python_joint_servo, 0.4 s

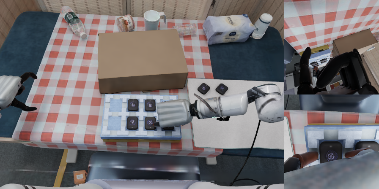R joints 63 -73 -8 -96 -118 41 -28, 274 -91 75, 0 0 -100, 1 100 0, 47, tips -5 88 130, -13 126 157, -17 76 90, -33 82 79, -47 83 64. L joints -12 -69 -2 -90 81 74 6, 353 380 132, 31 -66 -68, 94 9 34, 98, tips 32 70 140, 41 157 143, 33 86 79, 49 84 69, 60 88 52. Camera 13 15 723, 50 -2 -87, 0 -100 2
right.servo_j([1.102, -1.278, -0.136, -1.675, -2.065, 0.710, -0.485])
right.gripper.move(0.047)
right.move_thumb(-0.005, 0.088, 0.130)
right.move_index(-0.013, 0.126, 0.157)
right.move_middle(-0.017, 0.076, 0.090)
right.move_ring(-0.033, 0.082, 0.079)
right.move_little(-0.047, 0.083, 0.064)
left.servo_j([-0.204, -1.210, -0.035, -1.572, 1.408, 1.293, 0.110])
left.gripper.move(0.098)
left.move_thumb(0.032, 0.070, 0.140)
left.move_index(0.041, 0.157, 0.143)
left.move_middle(0.033, 0.086, 0.079)
left.move_ring(0.049, 0.084, 0.069)
left.move_little(0.060, 0.088, 0.052)

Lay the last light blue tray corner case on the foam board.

right.servo_j([1.101, -1.287, -0.143, -1.658, -2.076, 0.724, -0.478])
right.gripper.move(0.019)
right.move_thumb(-0.005, 0.090, 0.127)
right.move_index(-0.014, 0.123, 0.156)
